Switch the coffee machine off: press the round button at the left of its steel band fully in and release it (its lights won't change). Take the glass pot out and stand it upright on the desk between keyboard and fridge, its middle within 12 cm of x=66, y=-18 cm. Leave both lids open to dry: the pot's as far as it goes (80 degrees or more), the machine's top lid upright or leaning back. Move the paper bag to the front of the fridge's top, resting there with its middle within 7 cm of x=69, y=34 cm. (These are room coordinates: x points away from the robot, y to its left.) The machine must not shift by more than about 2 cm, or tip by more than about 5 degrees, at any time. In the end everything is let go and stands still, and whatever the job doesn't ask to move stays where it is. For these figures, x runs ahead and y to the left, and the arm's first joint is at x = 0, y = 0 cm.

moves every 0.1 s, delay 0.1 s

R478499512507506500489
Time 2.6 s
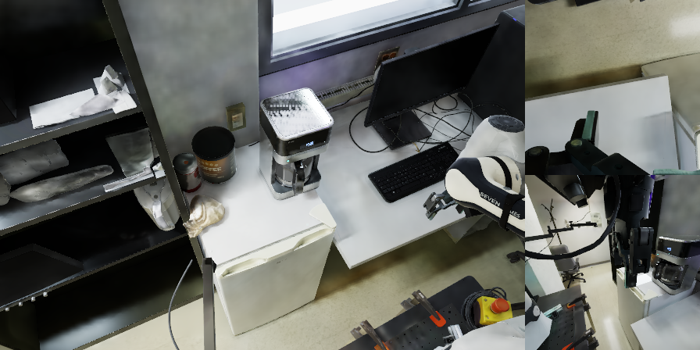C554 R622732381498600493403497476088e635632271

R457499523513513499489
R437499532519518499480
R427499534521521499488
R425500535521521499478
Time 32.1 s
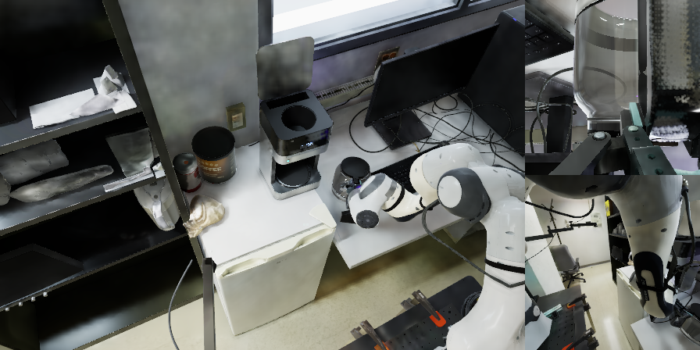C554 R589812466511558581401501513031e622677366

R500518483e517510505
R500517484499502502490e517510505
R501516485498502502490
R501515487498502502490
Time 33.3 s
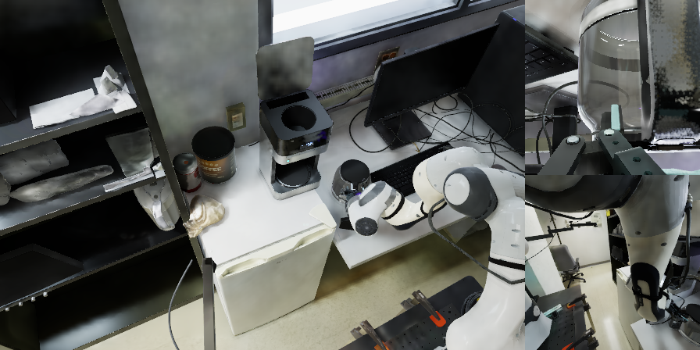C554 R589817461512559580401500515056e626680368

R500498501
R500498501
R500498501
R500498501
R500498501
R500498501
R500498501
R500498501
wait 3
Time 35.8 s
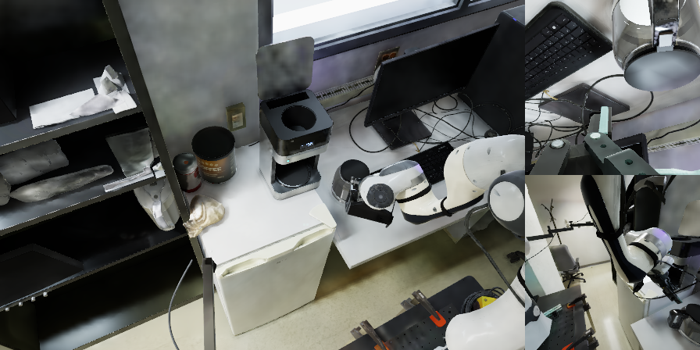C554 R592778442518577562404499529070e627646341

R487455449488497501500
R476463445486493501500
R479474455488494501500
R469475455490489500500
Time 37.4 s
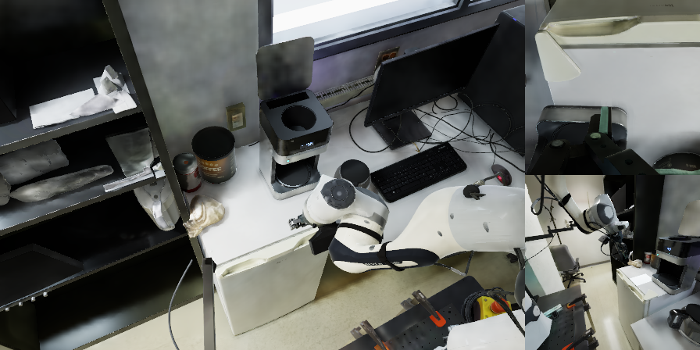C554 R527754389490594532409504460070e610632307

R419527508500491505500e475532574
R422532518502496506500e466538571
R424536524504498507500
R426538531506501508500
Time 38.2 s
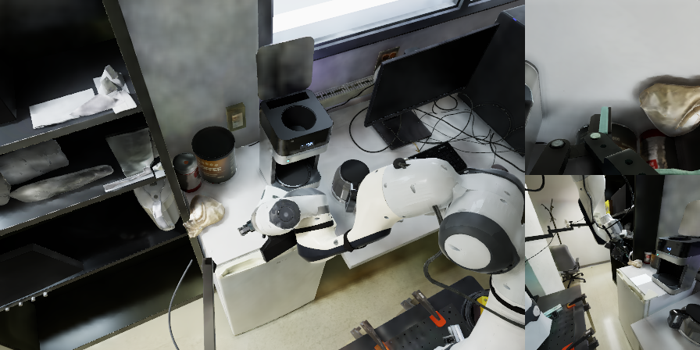C554 R489768397477587543415503447070e593649334

R429540540511504511500
R429540540511504511500
R429541540511503511500
R447532532507503509500
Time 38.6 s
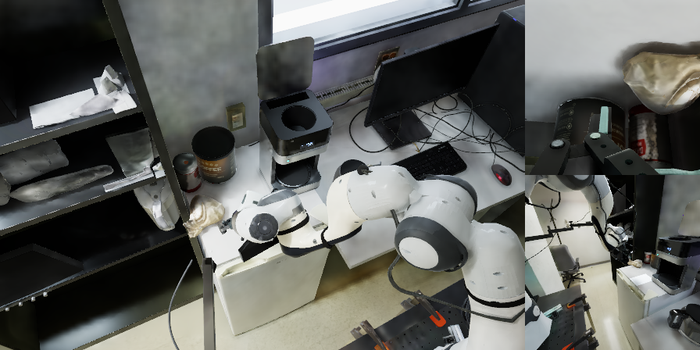C554 R471777407471579553414503448070e580663340

R465524523504503507500
R481514516502503505500
R489507512501503504500
R493504509500503503500
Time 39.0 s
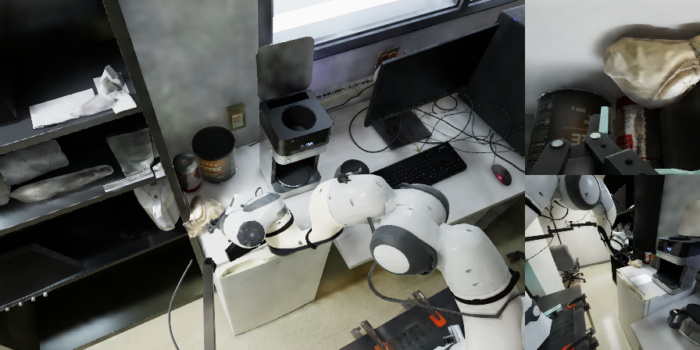C554 R462783411468575557414502449070e573674342

R495505507500503503500
R496506505
R498507502
R499505501
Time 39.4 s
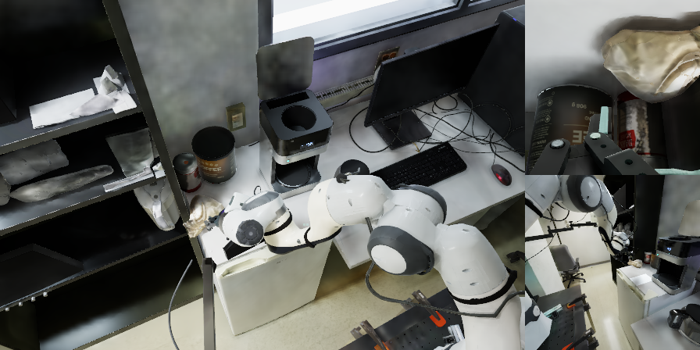C554 R461783413467574558413500451070e572675343

R499502500
hold
R500498500
R501498500
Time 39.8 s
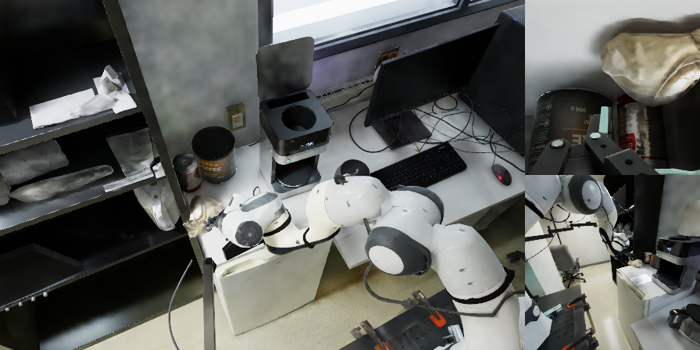C554 R460785414467574558413500451070e571677343

R502499499
R502499499
R502499499
R502499499
R502499499
R502499499
R496505512506502502500
R490511524512505505500
R488513527513506506500
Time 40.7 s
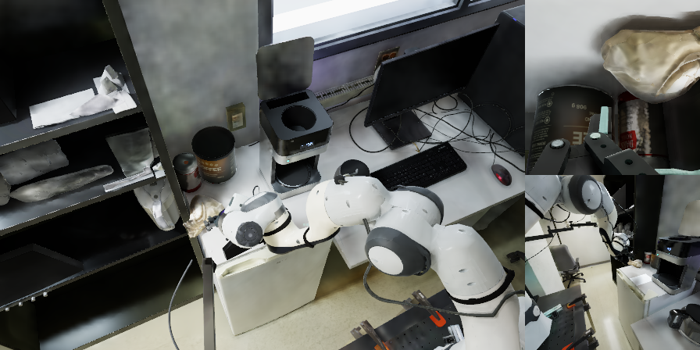C554 R460784415467572561413500452070e571677343

R481519533515507508500
R477522537516508509500
R477520535515507508500
R476521538514507508500
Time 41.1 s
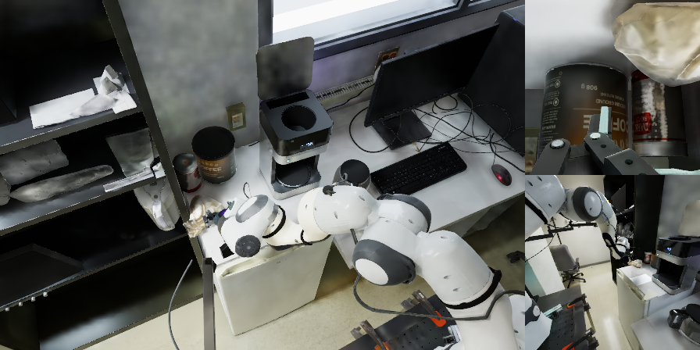C554 R458788424467560573410501457070e566685341

R476521539513506507500
R479518536511505507500
R481518534508504505500
R483516531505503504500
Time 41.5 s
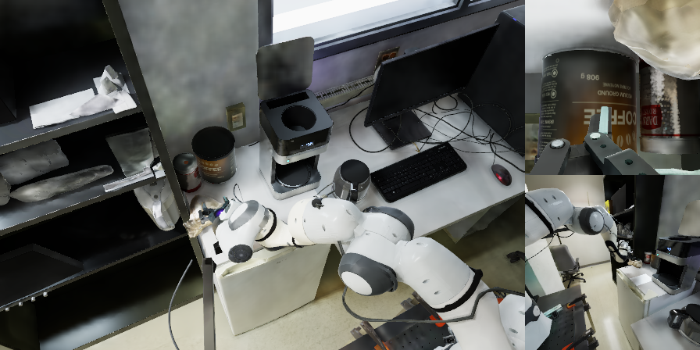C554 R453793432467549581407501462070e561698341

R485514529503502502500
R489512524
R492513521
R495515518
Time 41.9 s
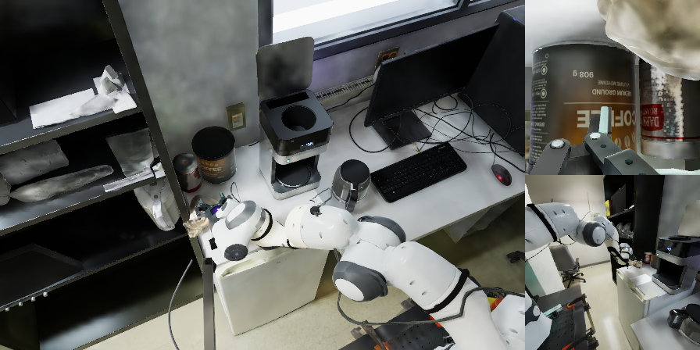C554 R449795439467544583407500463070e560710341

R497515516
R499516515
R500514513
R501514512
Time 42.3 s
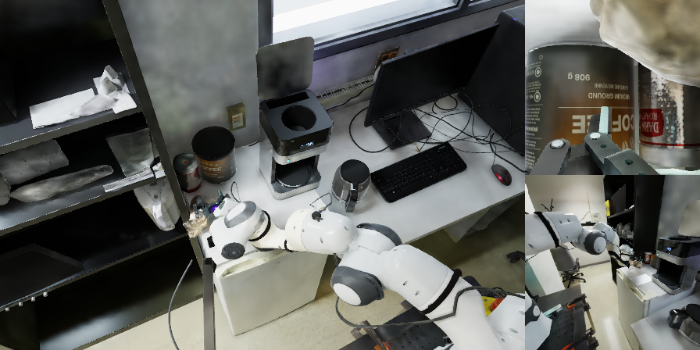C554 R447797441467544584407501463070e561719341

R502515511
R503515510
R504514509
R505512508
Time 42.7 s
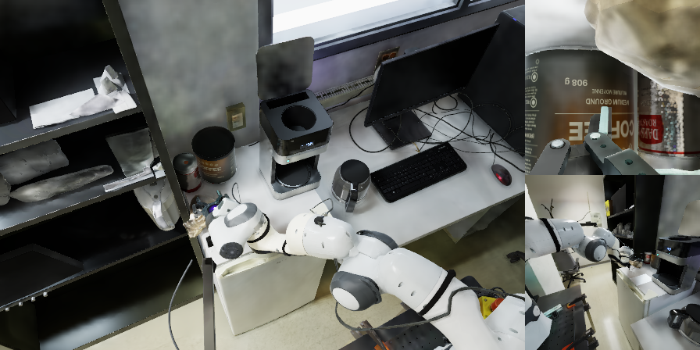C554 R446798442467544584407501463070e562726340

R506509508
R506507507
R506507506
R505505505
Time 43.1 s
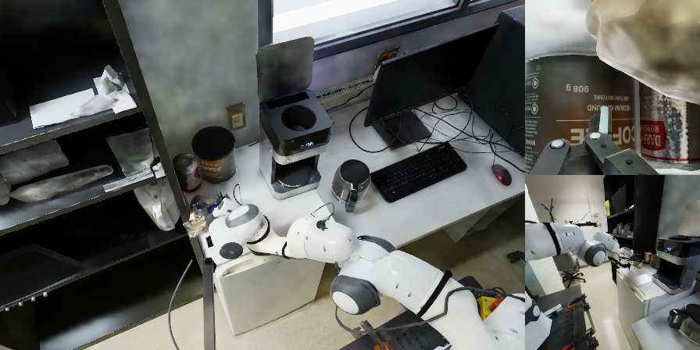C554 R447800443468544584407500464070e562731340

R503503504
R502502502
R501502500
hold
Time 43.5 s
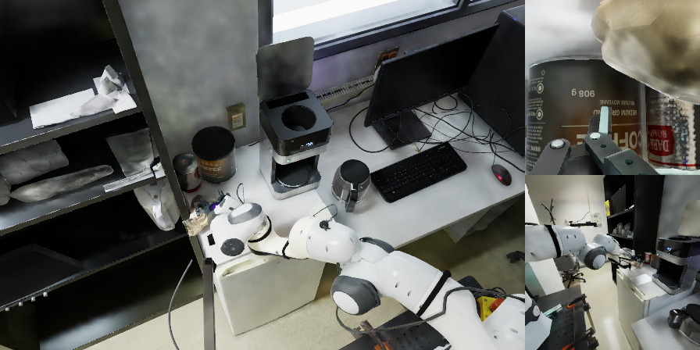C554 R448801445468546583407499464070e563734340

hold
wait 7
R504500495
R509500492
R515499488
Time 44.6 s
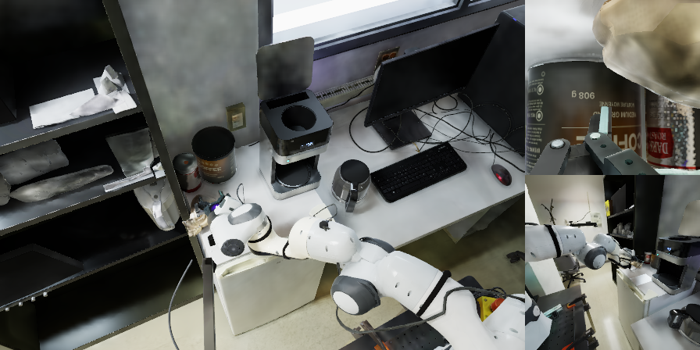C554 R448801444468546583407500464070e563732340

R522499485498500499500
R528500482496500499500
R534500480494501498500
R537499478492501497500
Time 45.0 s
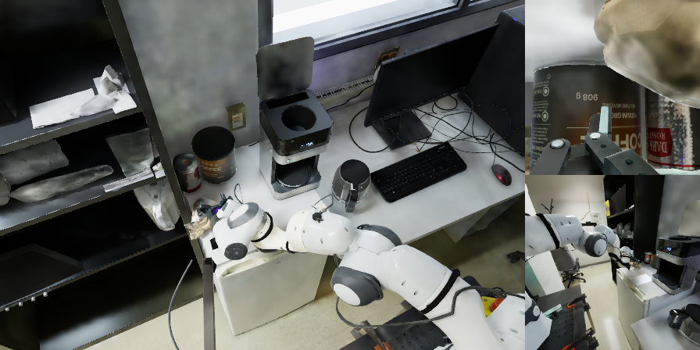C554 R450802441468547582407500463070e561719342

R540498476491501497500
R540498475489500496500
R542498475487500496500
R543498476484501495500
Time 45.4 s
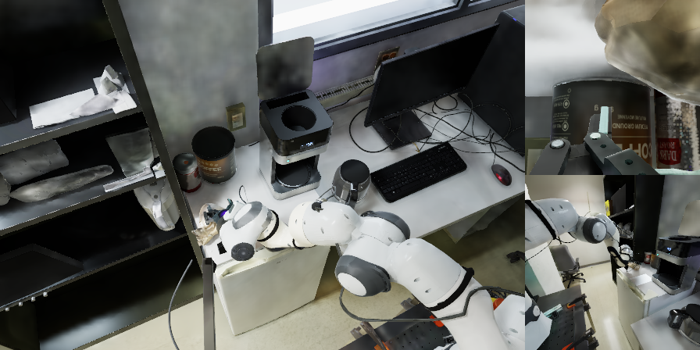C554 R458802435470554579407501463070e562704343

R542499476483502495500
R533498480487501496500
R529498481487500495500
R526499482487500495500
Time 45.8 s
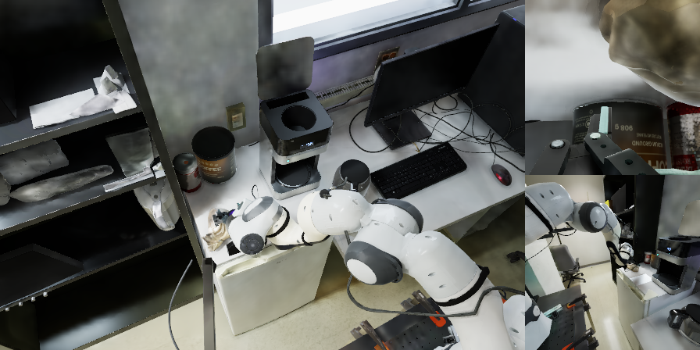C554 R467802430472565571407500464070e566693345

R523499483487500495500
R519498487490500496500
R517498488491500496500
R515499489492500497500
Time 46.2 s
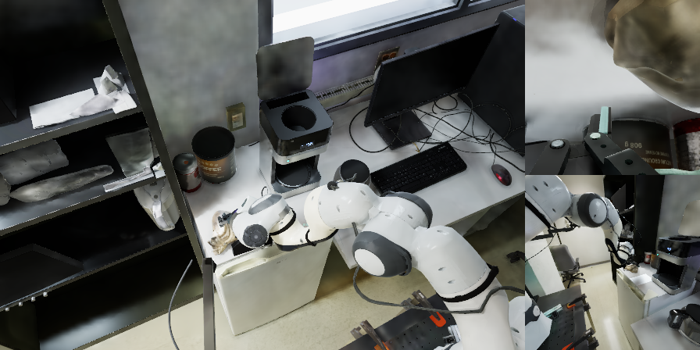C554 R471803426475573564407500464070e569688347

R514499489492500497500
R514499490492500497500
R514499490492499497500
R514499491492499497500
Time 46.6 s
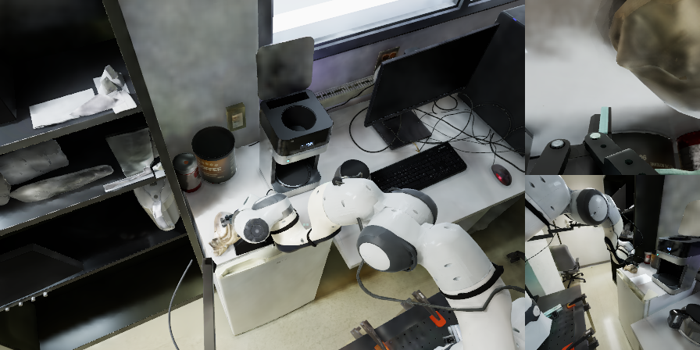C554 R474803424478578558407500464070e572686348

R512499493494500498500
R510498494496500498500
R507498495
R506498496
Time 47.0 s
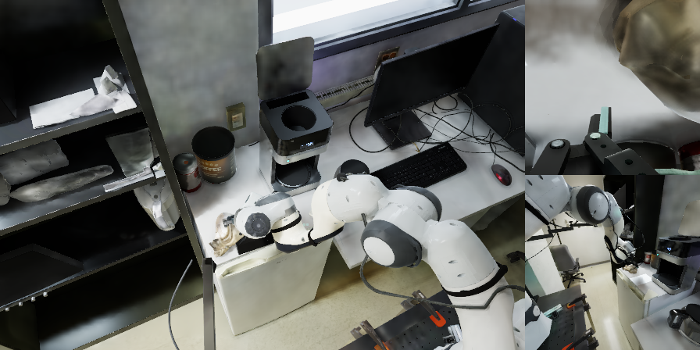C554 R476803423478581554407500464070e574685349

R505498497
R505498498
R505498498
R504498499
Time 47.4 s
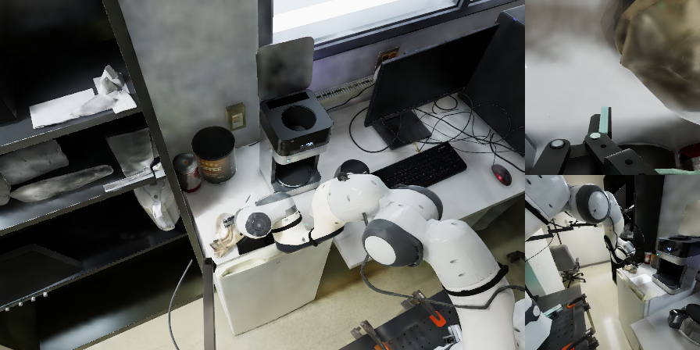C554 R476803422479582553407500463070e574684350

R503498500
R501498501
R500498502
R499498503
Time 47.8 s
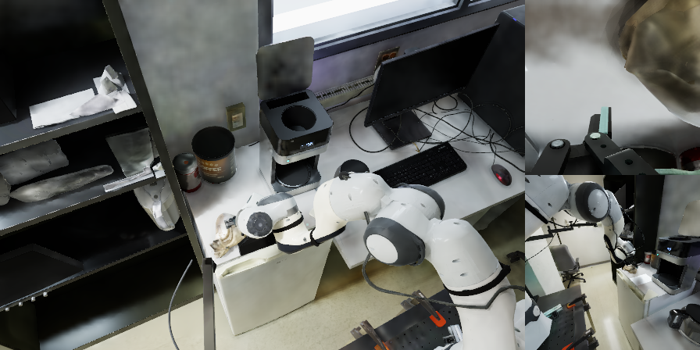C554 R478803421479582553407500463070e575683350

R499498503
R499498503
R499498503
R498498502
R498499502
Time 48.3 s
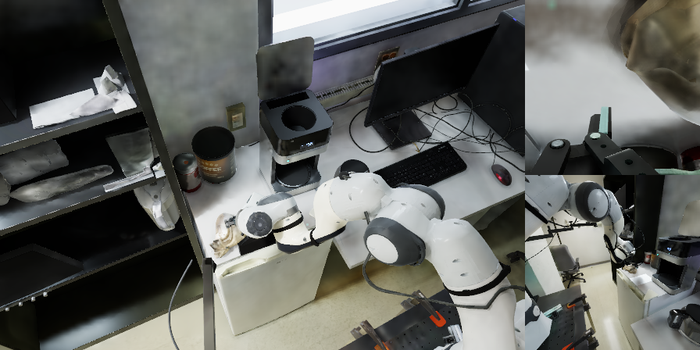C554 R478803422480582553407500464070e575683350

R498500502
R498500501
R498500501
R498484501
R499468501
R507452487497500499500
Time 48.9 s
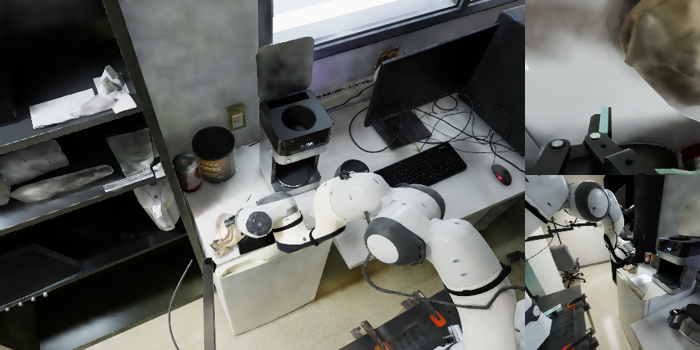C554 R477801422479582553407500464070e575681349

R518443472494499497500
R533442452491499495505
R544444439488498494505
R551446431487498492506
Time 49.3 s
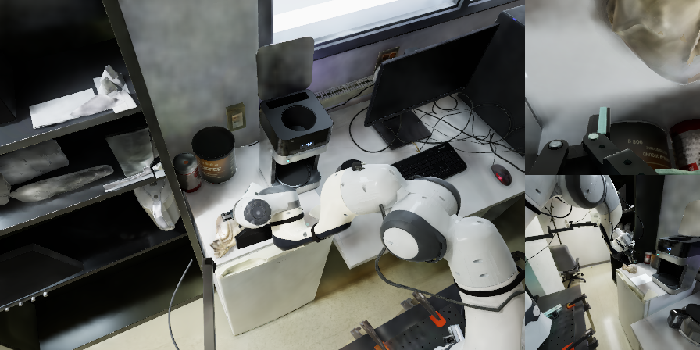C554 R477786416480585548407498464074e581670347

R556447428487498492500
R557447429487498492505
R558448430488498492500
R561448435489498492505
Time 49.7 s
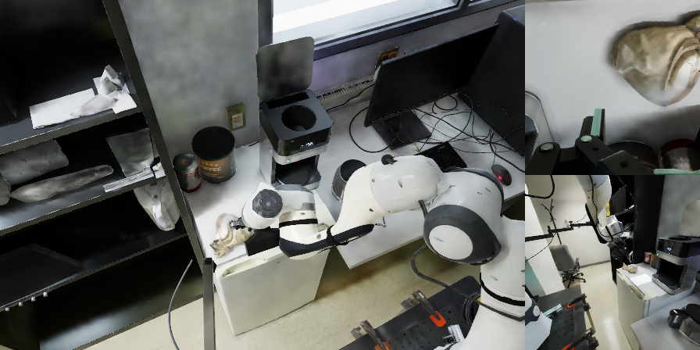C554 R487770396484593534407497463080e593652338

R564447440490497493500
R572448453494494495500
R580449465497492496500
R589456486502490498500
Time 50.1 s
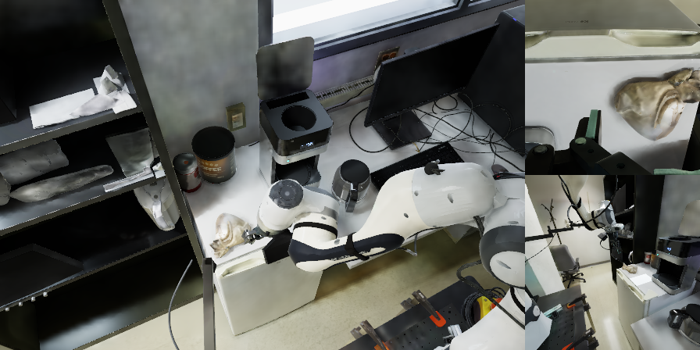C554 R501754377486597518409494458084e604638321

R573469499506493499500
R576470510510491501500
R578473523513488505500
R583473535515485508500e531498435
